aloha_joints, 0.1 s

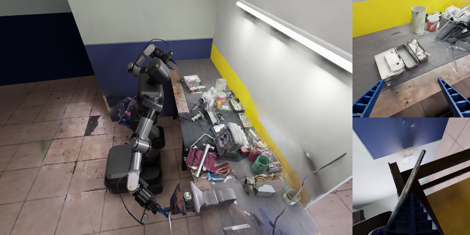R joints 24 -51 -70 -27 48 -52 97, 45 -853 -35, 71 -66 -26, -1 36 -93, 0. L joints 44 58 91 -122 -56 -80 -67, 245 417 223, 78 -30 -55, -37 -93 -2, 101. Camera 36 -1163 1060, 10 71 -70, 99 -14 0
[0.774, 1.006, 1.583, -2.124, -0.975, -1.392, -1.166, 1.00, 0.418, -0.882, -1.214, -0.468, 0.846, -0.910, 1.685, 0.00]

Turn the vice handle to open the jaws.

[0.774, 1.006, 1.583, -2.124, -0.975, -1.392, -1.166, 1.00, 0.421, -0.895, -1.207, -0.497, 0.857, -0.847, 1.722, 0.00]
